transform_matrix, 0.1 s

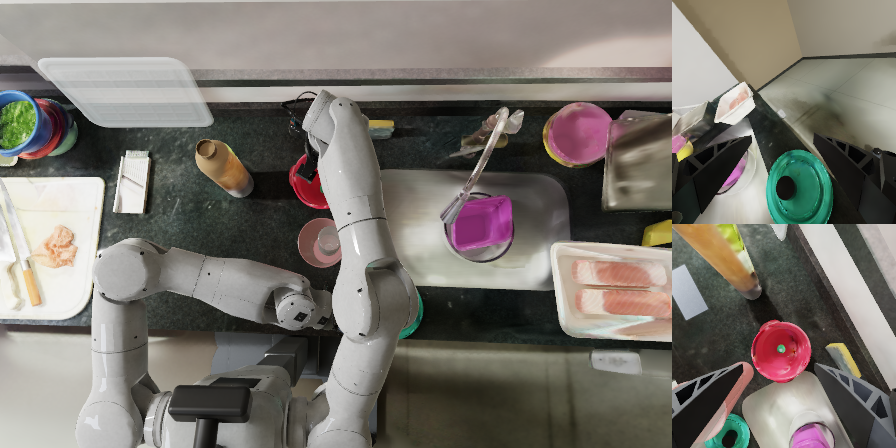R 558 -142 268, 9 19 -98, 89 -46 0, 89. L 161 -324 214, -25 -85 -47, -79 46 -41, 89. Camera 242 -198 1173, 17 1 -98, 3 -100 -1
right matrix: 0.451 0.887 0.095 0.558 0.867 -0.461 0.189 -0.142 0.212 -0.003 -0.977 0.268; gripper: 0.089
left matrix: -0.563 -0.787 -0.253 0.161 -0.265 0.461 -0.847 -0.324 0.783 -0.409 -0.468 0.214; gripper: 0.089

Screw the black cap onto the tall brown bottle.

right gripper: 0.090
left matrix: -0.371 -0.916 -0.154 0.185 -0.403 0.308 -0.862 -0.344 0.836 -0.258 -0.484 0.180
